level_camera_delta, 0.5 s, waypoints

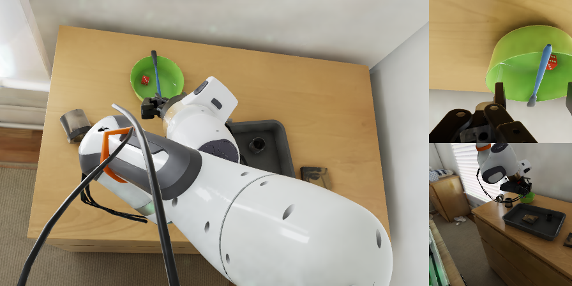R 82 750 343, -9 78 62, -99 0 -15, 53. Camera 850, 22 93 31, 97 -23 0

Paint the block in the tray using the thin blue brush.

R482492516509498501501
